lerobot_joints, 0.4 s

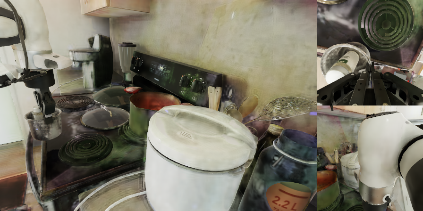R joints 18 -33 13 -156 7 123 8, 308 179 114, 0 0 -100, 27 -96 0, 4. Camera 352 -399 392, 50 77 -39, 85 -52 8
{"j1.pos": 17.6, "j2.pos": -33.3, "j3.pos": 12.8, "j4.pos": -155.6, "j5.pos": 7.1, "j6.pos": 123.4, "j7.pos": 8.0, "grip.pos": 5}

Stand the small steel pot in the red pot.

{"j1.pos": 17.6, "j2.pos": -35.6, "j3.pos": 12.0, "j4.pos": -151.2, "j5.pos": 6.6, "j6.pos": 116.9, "j7.pos": 8.0, "grip.pos": 0}
